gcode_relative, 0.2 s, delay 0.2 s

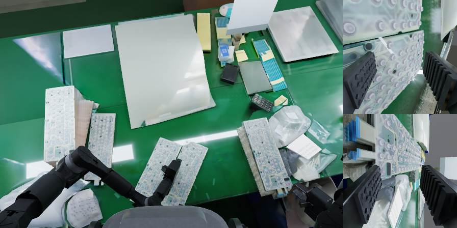R 257 -560 147, 77 47 -42, 44 7 89, 39. L 404 -56 38, 71 -36 -61, 54 -27 79, 49. Camera -20 -5 1454, 44 -2 -90, -3 -100 1

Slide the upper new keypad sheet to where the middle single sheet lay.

T1 G91 G1 X0.0 Y0.0 Z0.0 A0.0 B0.0 C0.0 S40.3
T2 G91 G1 X8.2 Y-5.7 Z-0.7 A0.0 B0.0 C0.0 S49.3
